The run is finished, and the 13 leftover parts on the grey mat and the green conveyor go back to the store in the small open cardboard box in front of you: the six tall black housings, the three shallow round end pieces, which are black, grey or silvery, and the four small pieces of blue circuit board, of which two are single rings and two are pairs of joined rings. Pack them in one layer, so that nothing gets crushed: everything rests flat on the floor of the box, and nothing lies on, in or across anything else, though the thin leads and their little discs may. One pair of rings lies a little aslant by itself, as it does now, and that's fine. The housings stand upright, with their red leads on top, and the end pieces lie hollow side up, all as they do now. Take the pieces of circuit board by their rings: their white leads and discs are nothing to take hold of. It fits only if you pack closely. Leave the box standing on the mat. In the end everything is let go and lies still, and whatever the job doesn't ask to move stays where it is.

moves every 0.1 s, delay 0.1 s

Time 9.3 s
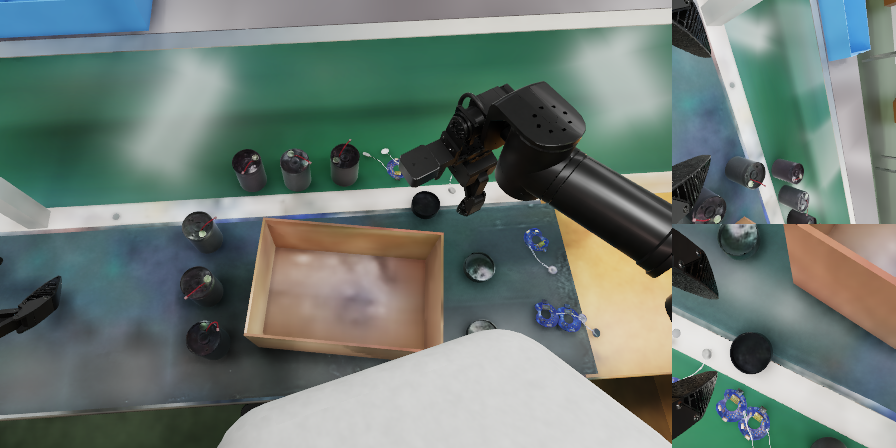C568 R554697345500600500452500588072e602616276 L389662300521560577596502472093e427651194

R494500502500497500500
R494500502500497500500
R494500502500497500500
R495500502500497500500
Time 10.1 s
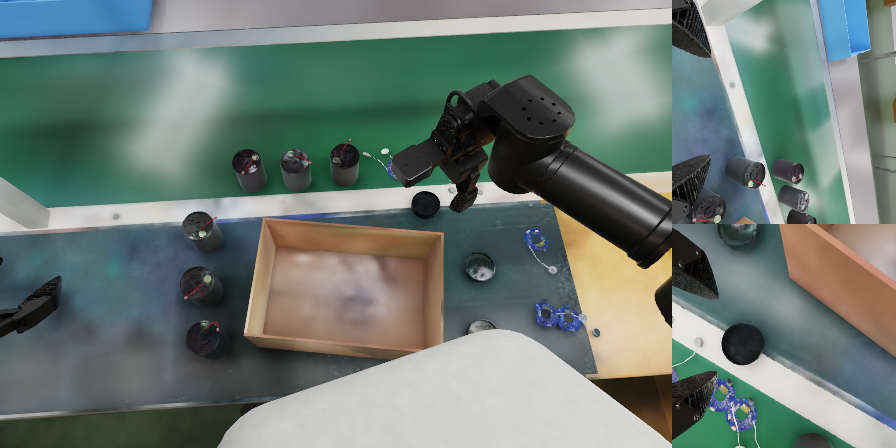C568 R550697346500600500446500584072e599615278 L389662300521560577596502472093e427651194

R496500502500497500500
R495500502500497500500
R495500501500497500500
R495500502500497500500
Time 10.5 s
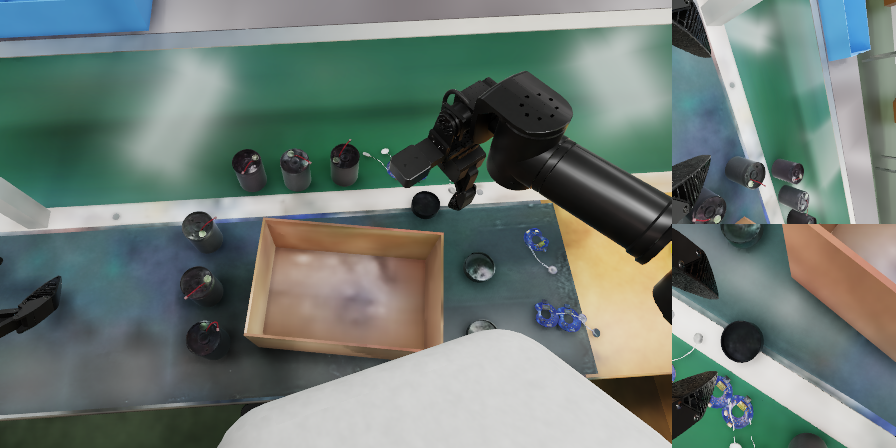C568 R549697347500600500443500582072e598614279 L389662300521560577596502472093e427651194

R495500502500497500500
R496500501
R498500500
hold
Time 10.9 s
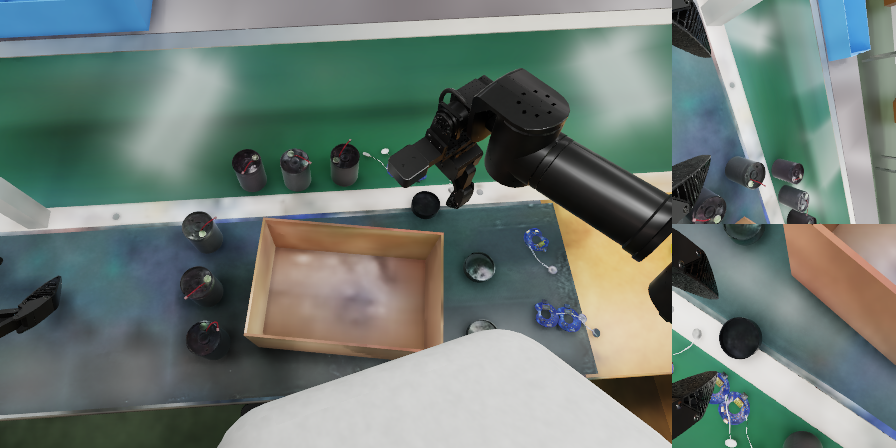C568 R548697348500600500441500581072e597614280 L389662300521560577596502472093e427651194

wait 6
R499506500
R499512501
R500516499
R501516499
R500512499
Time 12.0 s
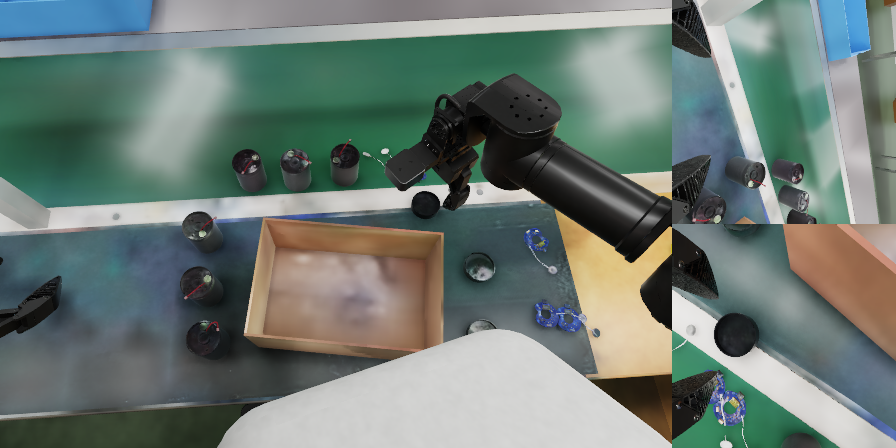C568 R547701348500600500441500581072e595615280 L389662300521560577596502472093e427651194

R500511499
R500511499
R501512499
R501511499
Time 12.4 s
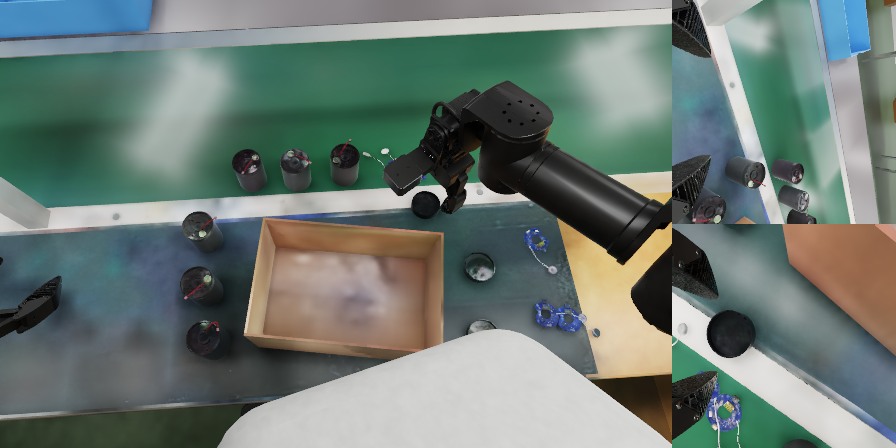C568 R547705348500600500441500581072e594616280 L389662300521560577596502472093e427651194

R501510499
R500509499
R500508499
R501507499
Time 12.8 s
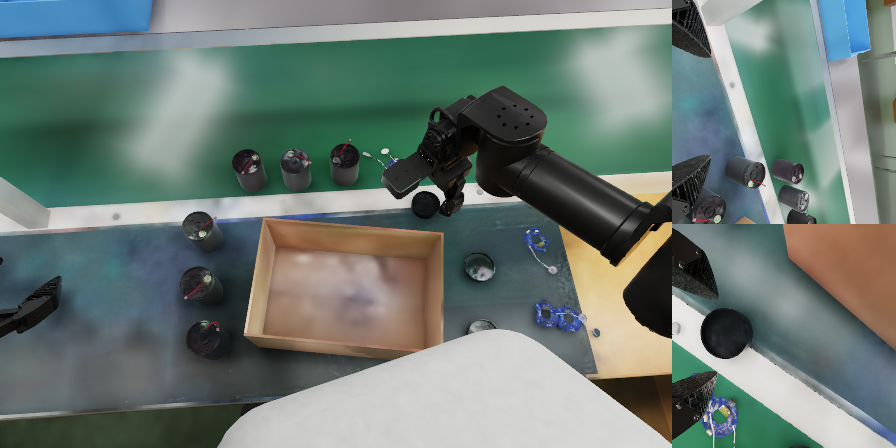C568 R547709349500600500441500581072e592617280 L389662300521560577596502472093e427651194

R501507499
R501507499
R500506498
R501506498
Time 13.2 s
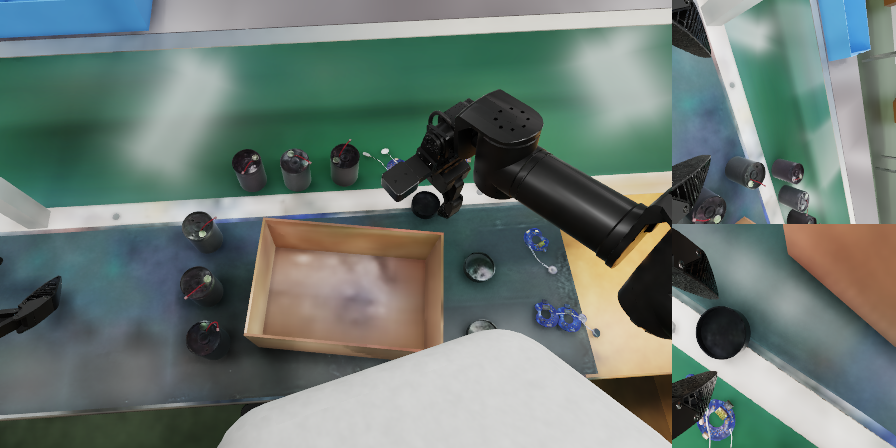C568 R547711349500600500441500581072e591618280 L389662300521560577596502472093e427651194

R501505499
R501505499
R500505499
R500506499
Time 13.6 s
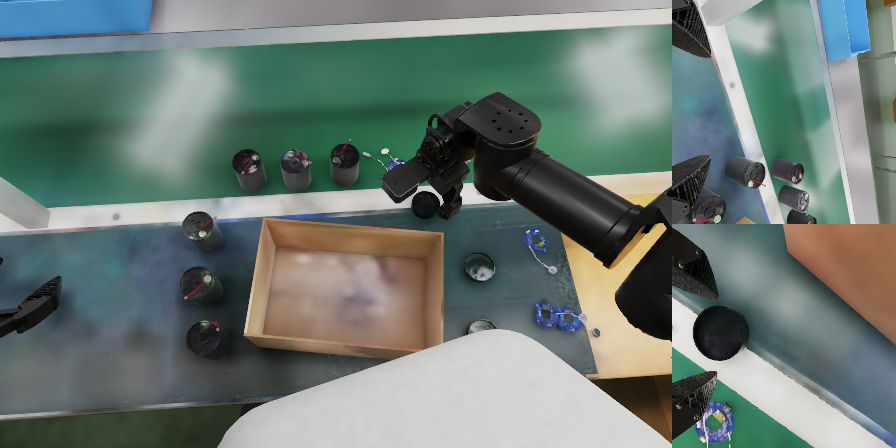C568 R547713349500600500441500581072e590618280 L389662300521560577596502472093e427651194

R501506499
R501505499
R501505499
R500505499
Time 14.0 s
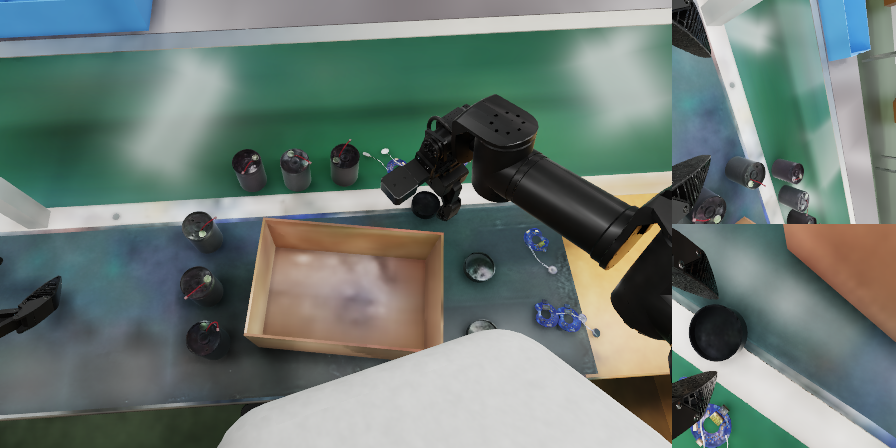C568 R547714349500600500441500581072e589619280 L389662300521560577596502472093e427651194

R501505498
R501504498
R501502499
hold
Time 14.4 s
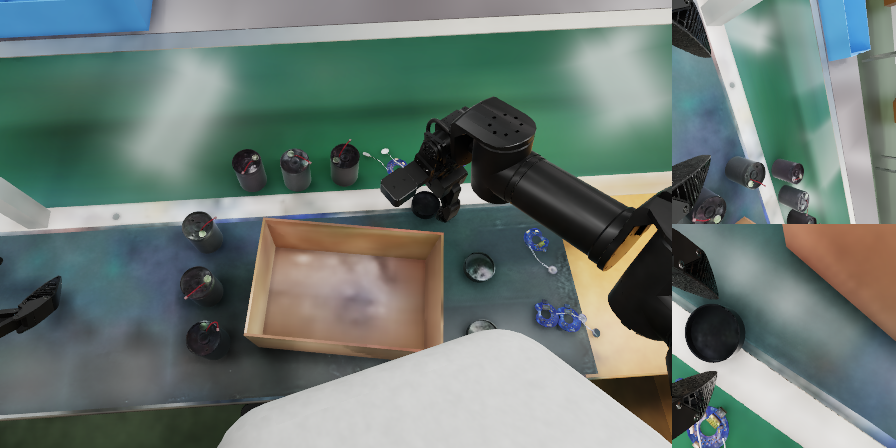C568 R547716348500600500441500581072e589619280 L389662300521560577596502472093e427651194

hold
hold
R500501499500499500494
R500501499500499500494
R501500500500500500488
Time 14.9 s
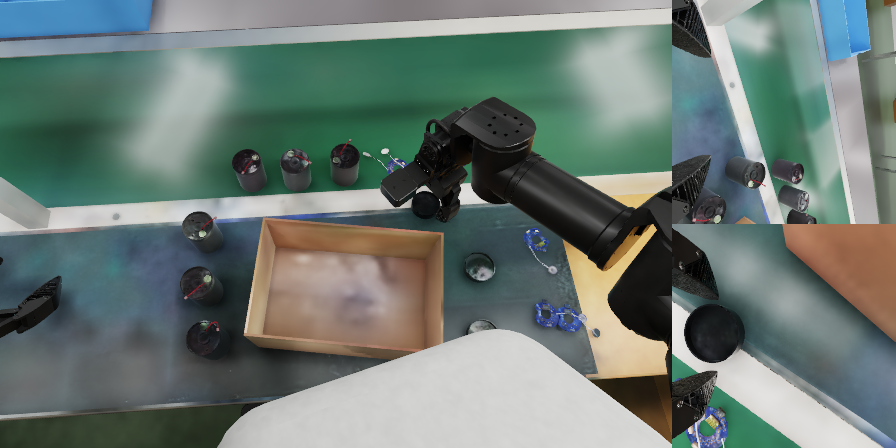C568 R547716348500600500440500580070e589619280 L389662300521560577596502472093e427651194

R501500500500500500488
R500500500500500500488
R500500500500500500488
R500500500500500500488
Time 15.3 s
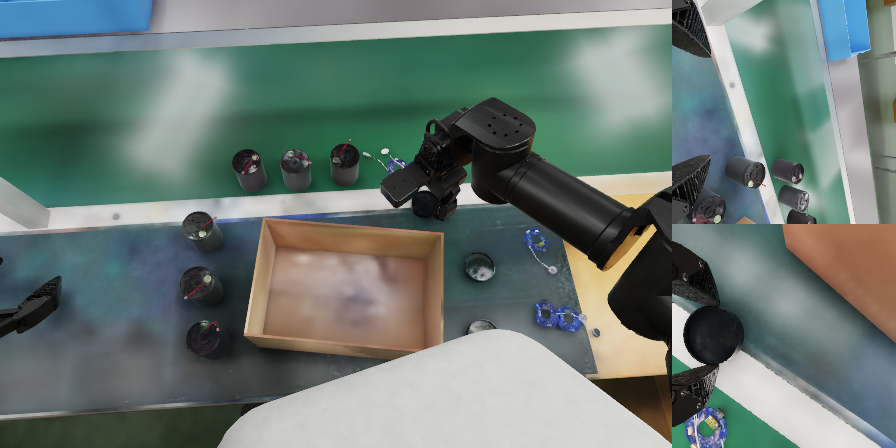C568 R547716348500600500440500580059e589619280 L389662300521560577596502472093e427651194

R500500500500500500494
R500500500500500500494
R500494500500499500494
R500488499500498500504
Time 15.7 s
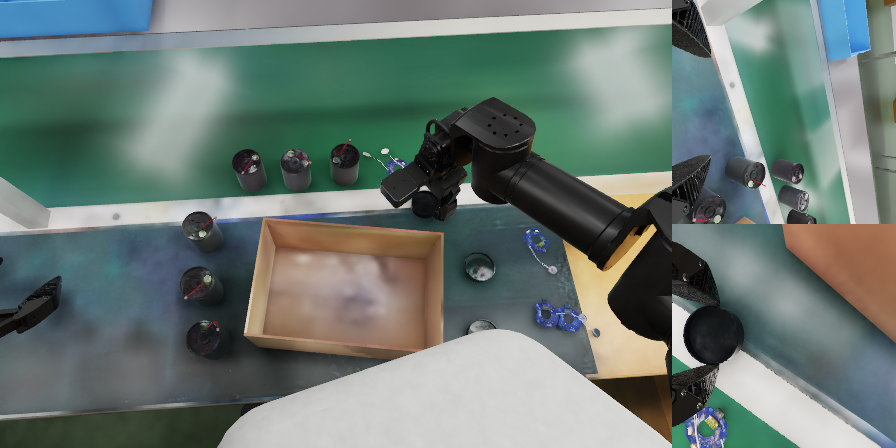C568 R547716348500600500440500580059e589619280 L389662300521560577596502472093e427651194

R499484500
R498483502501498500500
R498483502500497500500
R499484502
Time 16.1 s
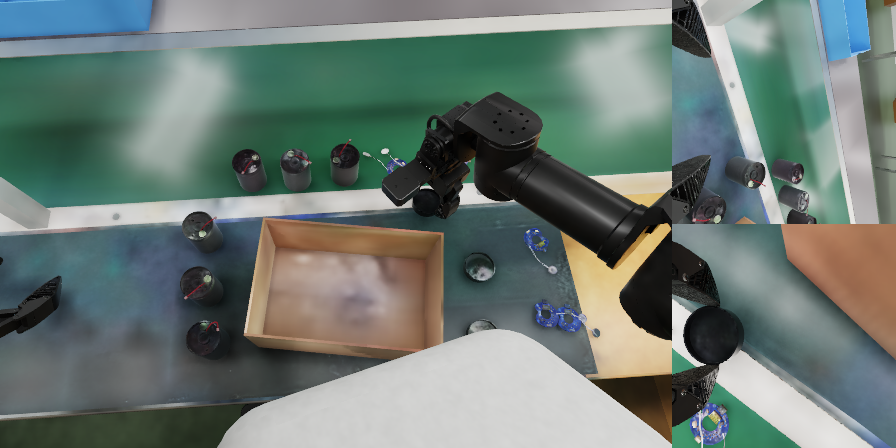C568 R547711347501600500438501578059e592618280 L389662300521560577596502472093e427651194

R497484502501497501500
R496484500501495501500
R496483499500494500500
R496483500500495500500
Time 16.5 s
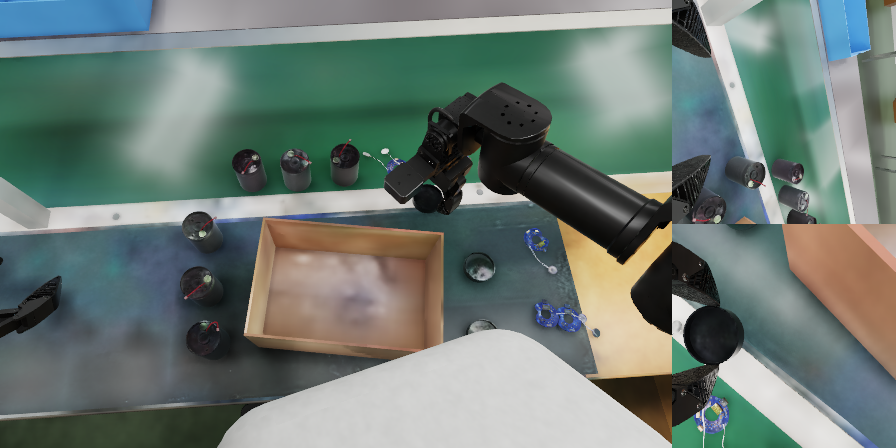C568 R546705347501600500433501574059e594616280 L389662300521560577596502472093e427651194

R496483500501495500500
R497485499501495500500
R495485499500495500500
R494485499500495500500
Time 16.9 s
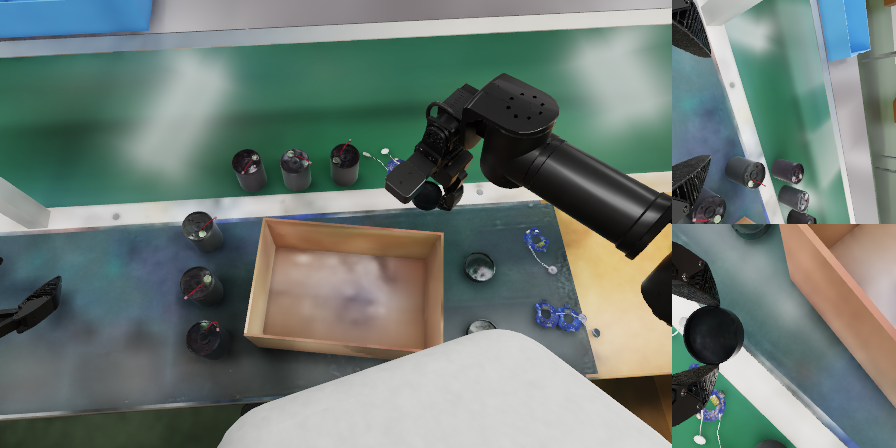C568 R544700346501600500428501569059e595613281 L389662300521560577596502472093e427651194

R493484499501495501500
R493484498501495501500
R495484498500495500500
R494485498500495500500
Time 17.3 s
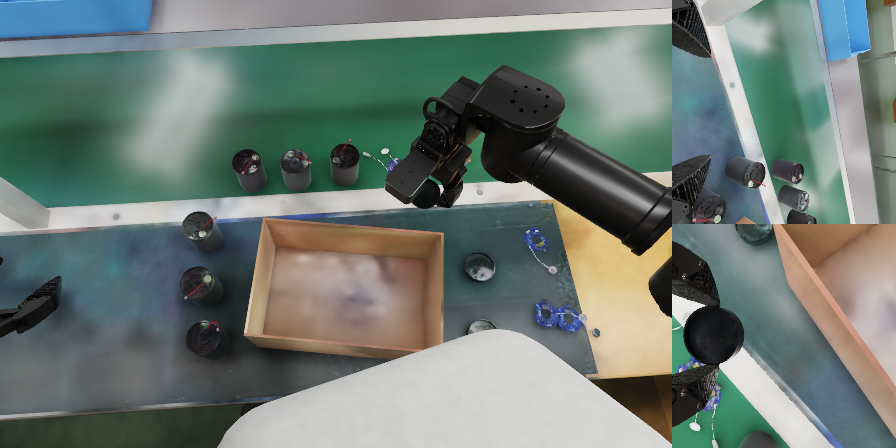C568 R542694344500600500423501564059e596612281 L389662300521560577596502472093e427651194

R493486498501496500500
R493486497501495500500
R492486497500495500500
R493485497500496500500
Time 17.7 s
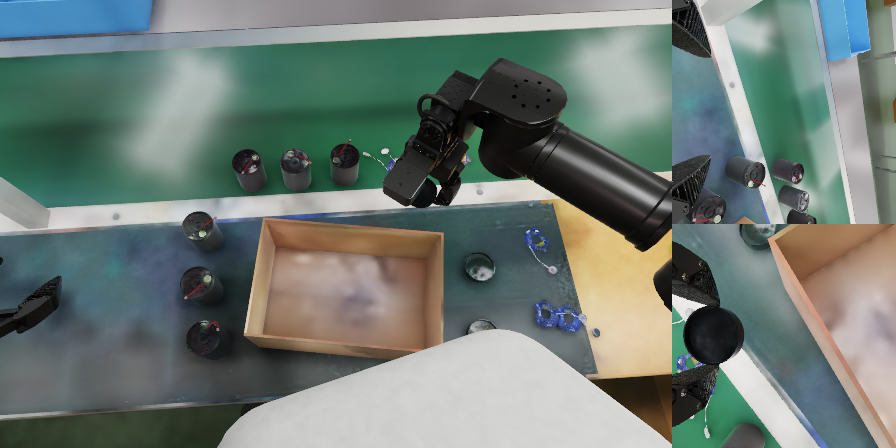C568 R540690343501600500419501558059e597610282 L389662300521560577596502472093e427651194

R492485497500496501500
R491486497501495501500
R493487498501496500500
R492487496500495500500
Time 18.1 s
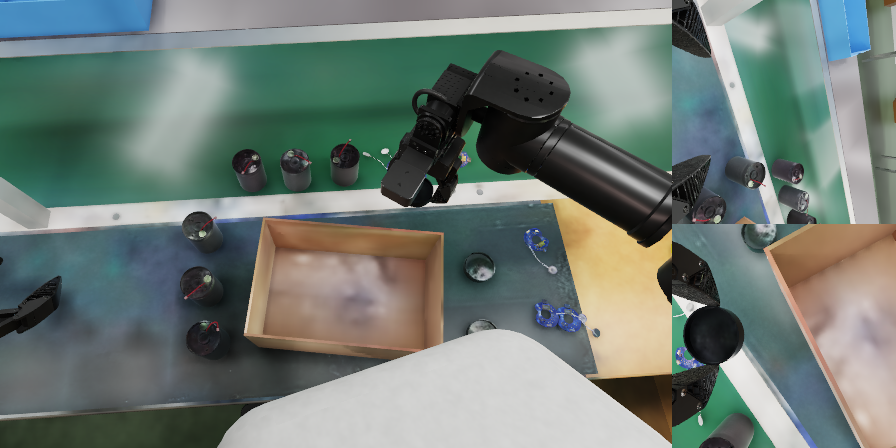C568 R537685341500600500416500554059e597608282 L389662300521560577596502472093e427651194

R490487496500495500500
R489488496501496500500
R489489495501496501500e500488504
R489489495500496501500e500487505
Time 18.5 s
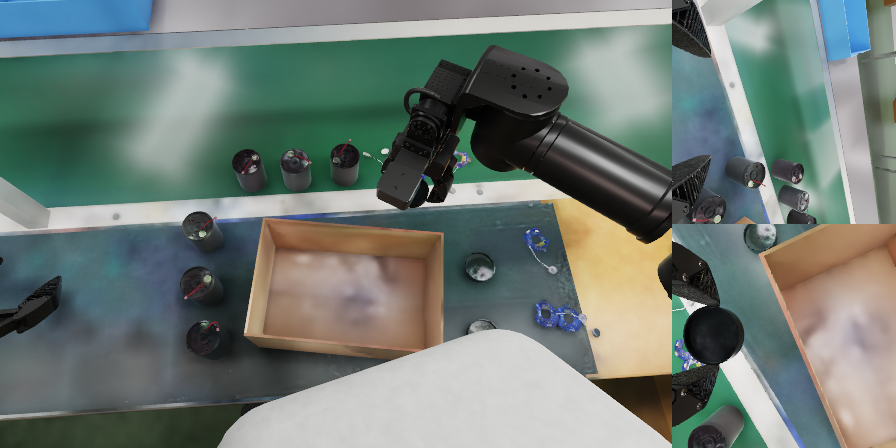C568 R533681338500600500412500548059e597607283 L389662300521560577596502472093e427651194

R492489496501496499500
R491491495500496499500
R488492493500495500500
R488493493500495500500
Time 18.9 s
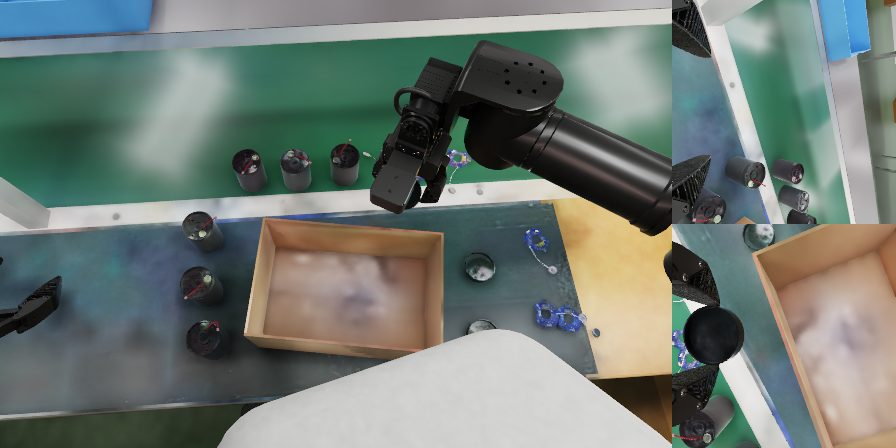C568 R529677336500600500410500543059e596604284 L389662300521560577596502472093e427651194

R488493492500495500500e497490504
R487493493500496500500e497489505
R489494494501496500500
R487496493501496500500
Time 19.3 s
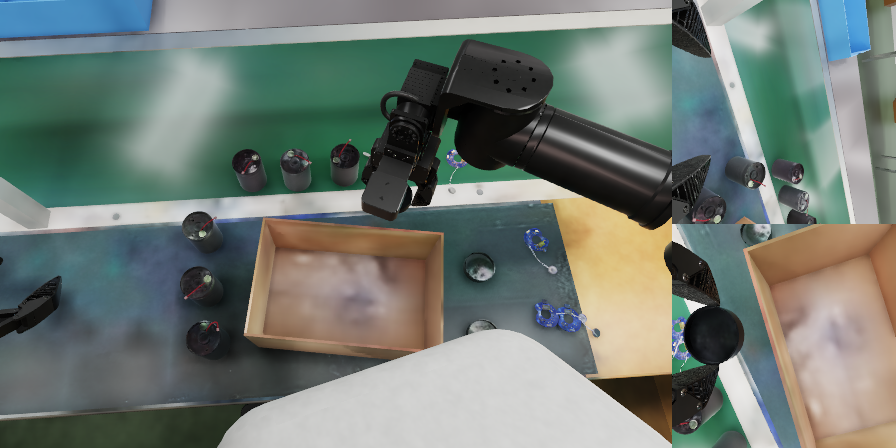C568 R525675333500600500407500538059e595601286 L389662300521560577596502472093e427651194

R487497492500496500500
R487497493500496500500
R488498493500496500500e494492504
R487499492500496500500e494490505
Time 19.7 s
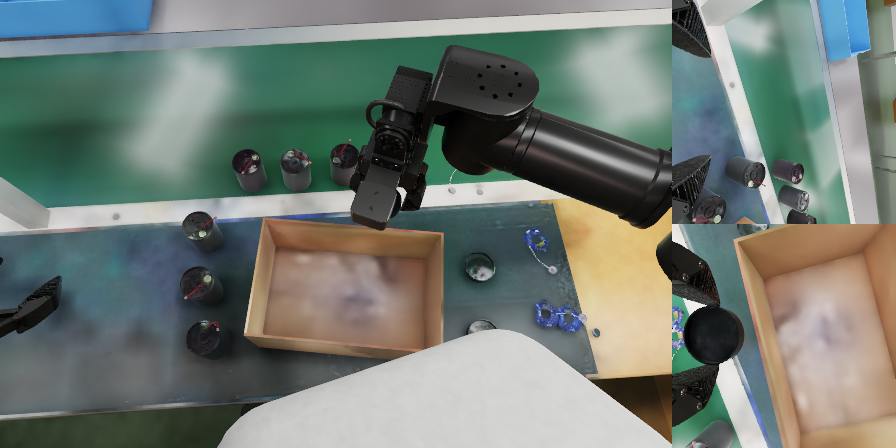C568 R520675330500600499406500533059e593601287 L389662300521560577596502472093e427651194

R488498493501496499500
R487499492501496500500
R487499492500496500500
R487499492500496500500
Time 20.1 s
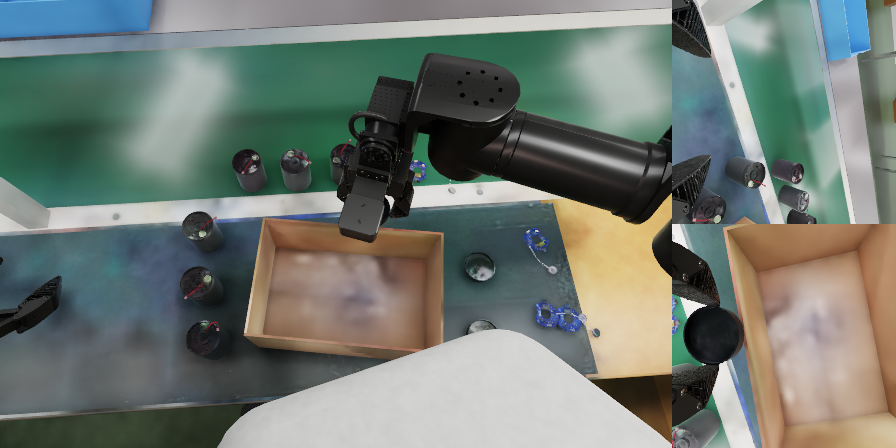C568 R515674327500600500404500528059e590599288 L389662300521560577596502472093e427651194

R487499492500496500500
R489499493500497500500
R489499493500497500500e493492504
R488499492500497499500e492491504
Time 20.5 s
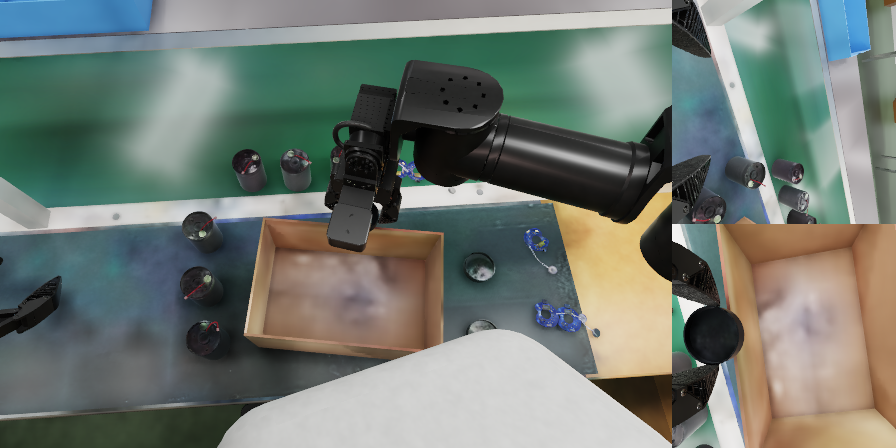C568 R510674323500600499403500524059e587599289 L389662300521560577596502472093e427651194

R488499492501496499500
R487499492501496500500
R488499492500497500500
R488499493500497500500
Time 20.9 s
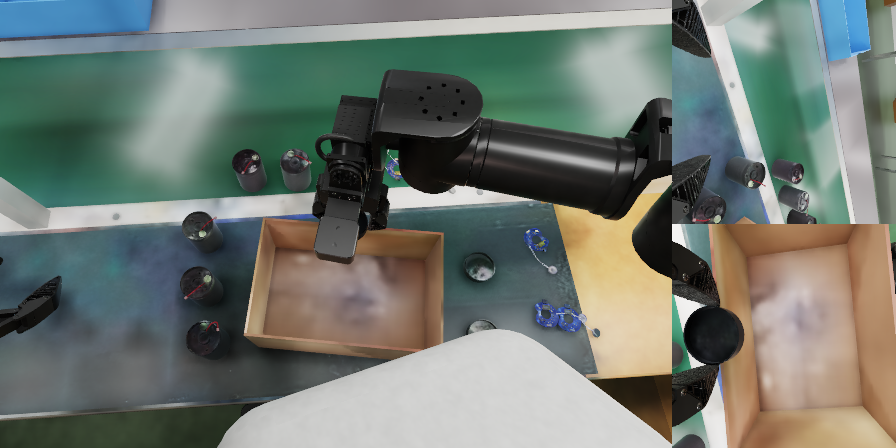C568 R505674320500600500402500519059e584597290 L389662300521560577596502472093e427651194

R489500493500497500500
R490500493500497500500e492493503
R492499495e493492503
R493498497501498499500
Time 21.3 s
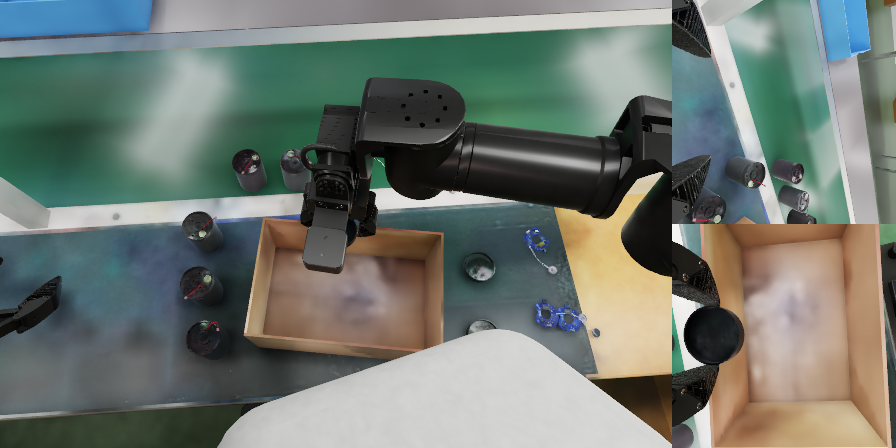C568 R501675317500600499401500515059e581597291 L389662300521560577596502472093e427651194

R493499496
R493499496500498500500
R494499497
R495499497500498500500
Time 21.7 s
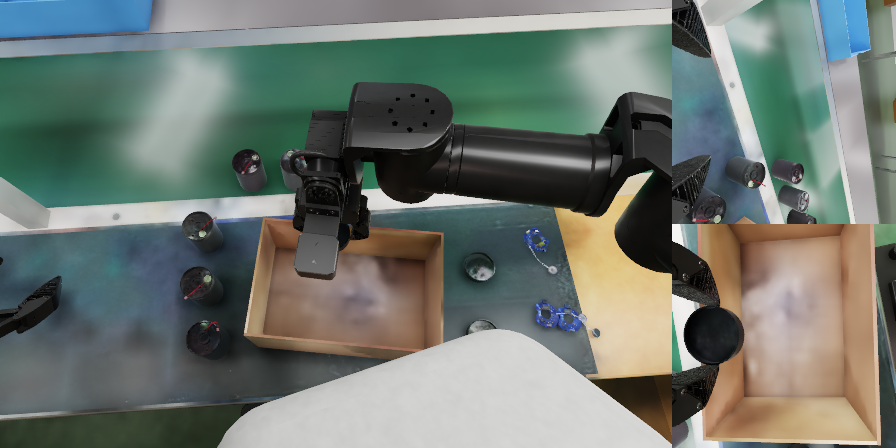C568 R498674316500600500401500513059e579596291 L389662300521560577596502472093e427651194

R495499497
R496499498
R496500498500499500500e496493502
R497500498e496493502
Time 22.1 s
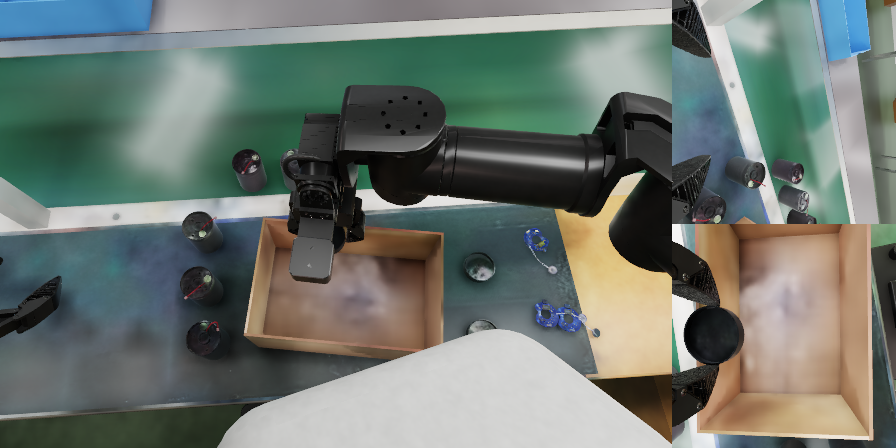C568 R497674314500600499401500511059e578596292 L389662300521560577596502472093e427651194

R497499499
R496499498501499500500
R496499498
R496499498
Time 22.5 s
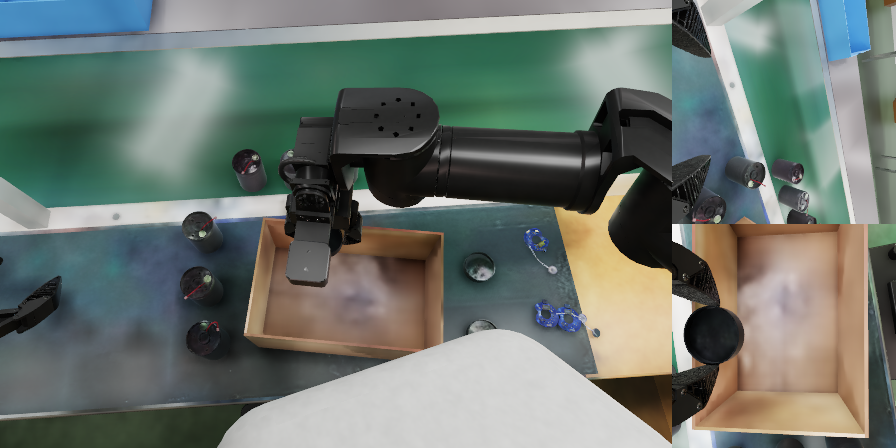C568 R496675313500600500401500511059e577594292 L389662300521560577596502472093e427651194

R496499498500499500500
R496499498
R496499498500498500500
R496499499
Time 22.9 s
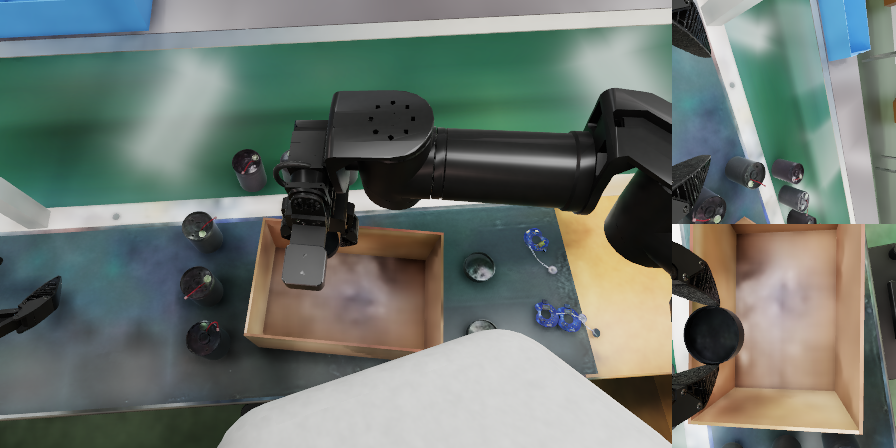C568 R494674312500600500400500509059e576595292 L389662300521560577596502472093e427651194

R497499499
hold
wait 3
R499505501
R499511501
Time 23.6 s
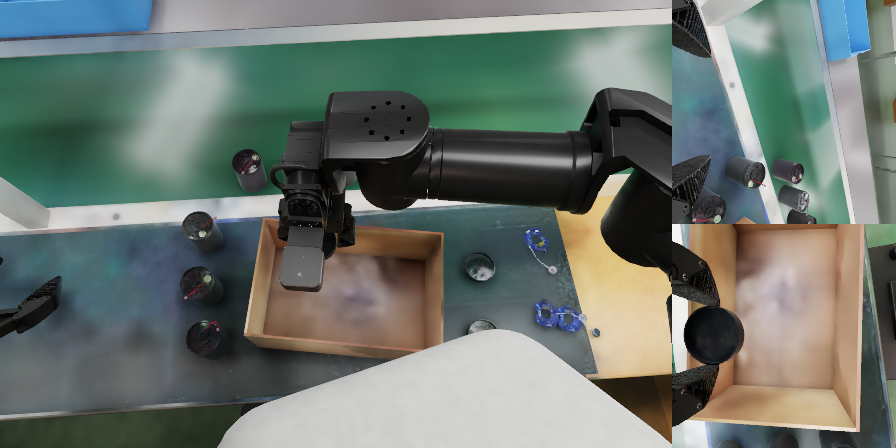C568 R493675312500600500400500508059e575595292 L389662300521560577596502472093e427651194

R499515501
R499517500
R499513500
R500513499
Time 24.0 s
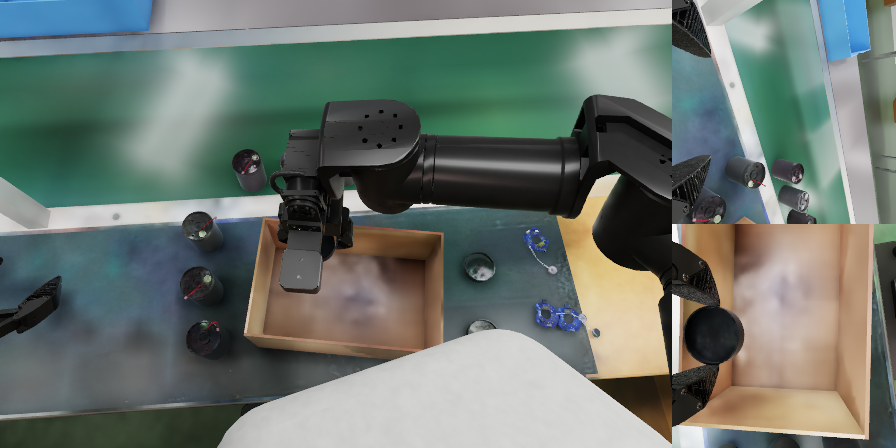C568 R493680313500600500400500508059e574597292 L389662300521560577596502472093e427651194

R500514499
R501517499
R500517499
R500516499
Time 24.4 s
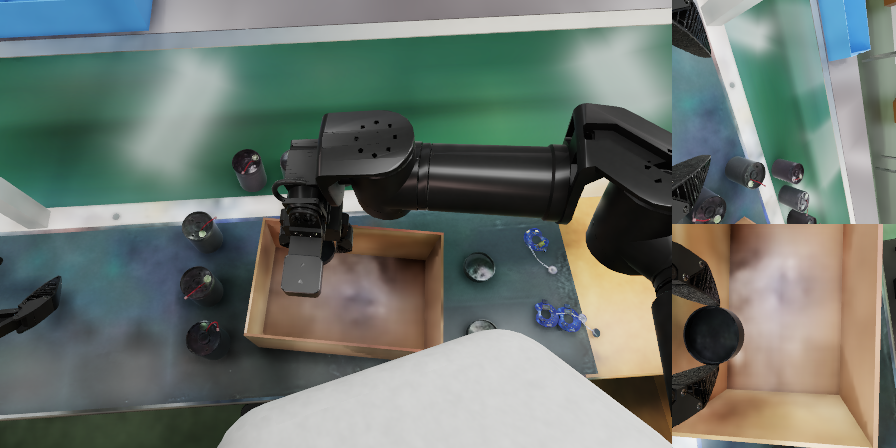C568 R492685313500600500400500508059e573599291 L389662300521560577596502472093e427651194

R500516498e498514496
R501516499e498515496
R500515498
R499514499
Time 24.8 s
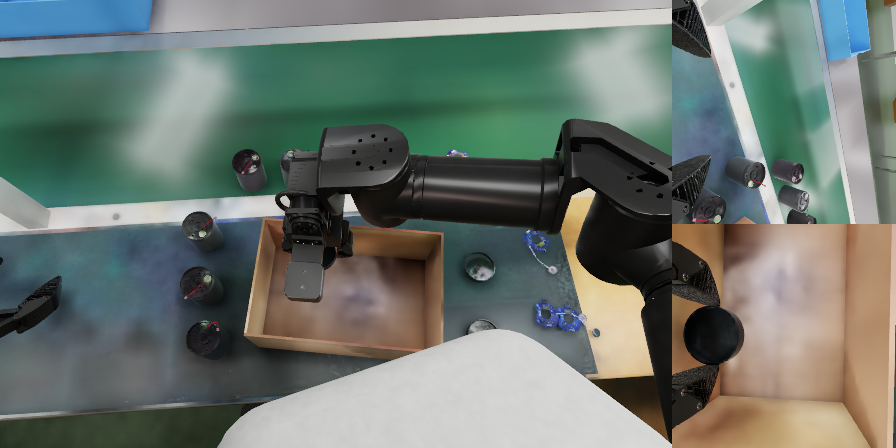C568 R493691313500600500400500508059e572603290 L389662300521560577596502472093e427651194

R499515499
R500516499
R501516500
R501516500
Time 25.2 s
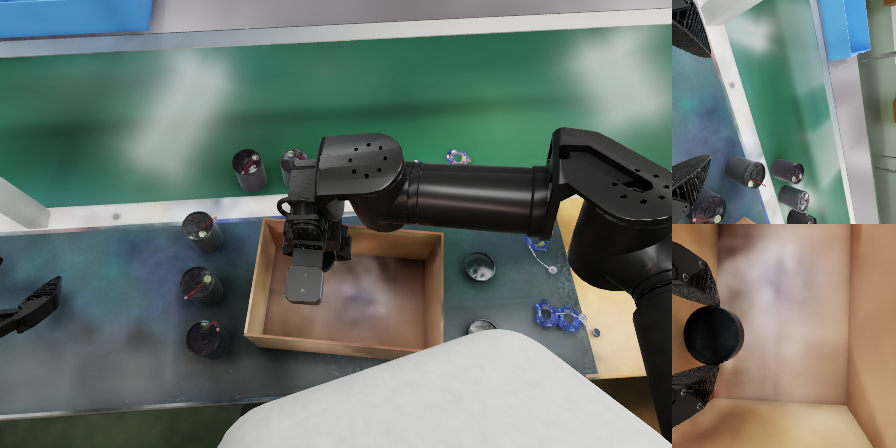C568 R492697313500600500400500508059e571606290 L389662300521560577596502472093e427651194

R501516499e497513495
R500512498e498512496
R499511498
R499511501
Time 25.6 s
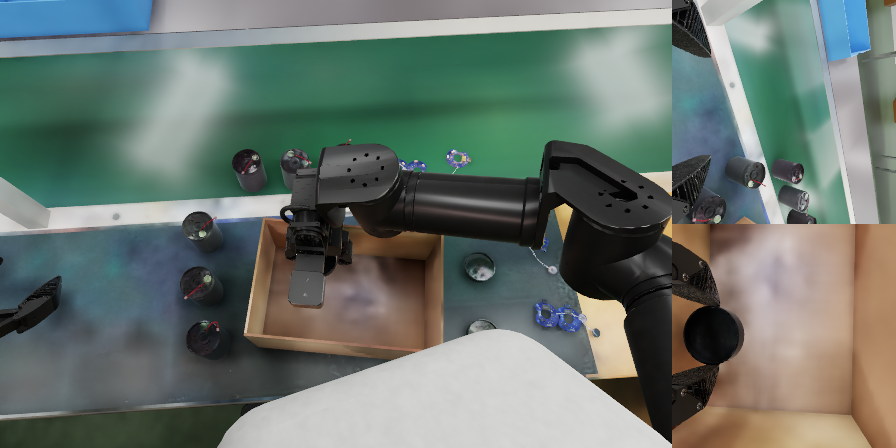C568 R493702313500600500400500508059e570610288 L389662300521560577596502472093e427651194

R500511501
R501511500
R500510499
R500509499
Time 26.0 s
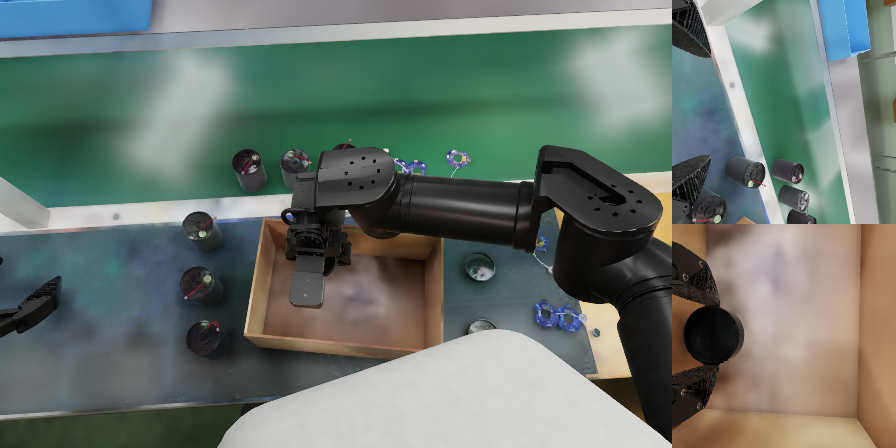C568 R493706314500600500400500508059e568611288 L389662300521560577596502472093e427651194

R500508499
R501507500e498509496
R501507500e499509496
R499506498
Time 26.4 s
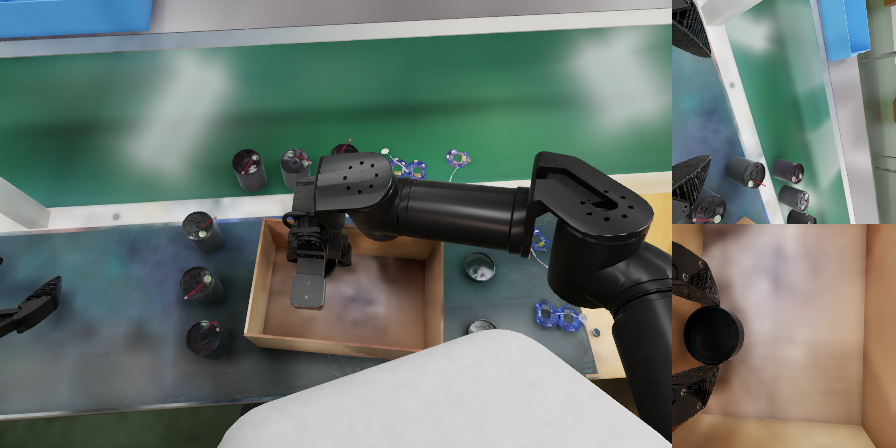C568 R493709314500600500400500508059e567613287 L389662300521560577596502472093e427651194

R499505499
R499505499
R500505500
R500505499
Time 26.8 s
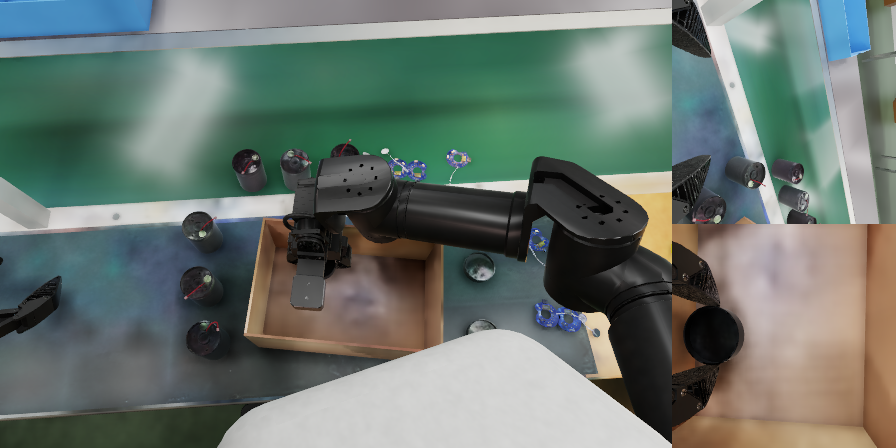C568 R493711314500600500400500508059e567614286 L389662300521560577596502472093e427651194

R500505499
R500505499
R500505499
R500504499
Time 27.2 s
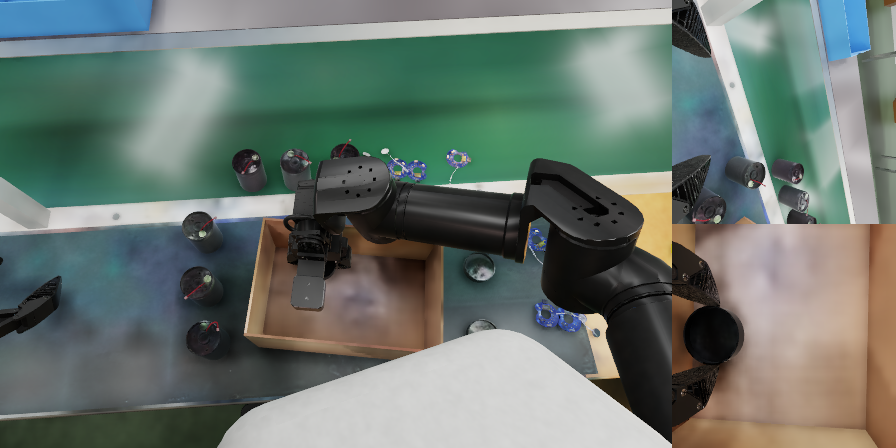C568 R493712314500600500400500508059e566615286 L389662300521560577596502472093e427651194

R500504499
R500505499e499508496
R500506498e499508496
R499505498
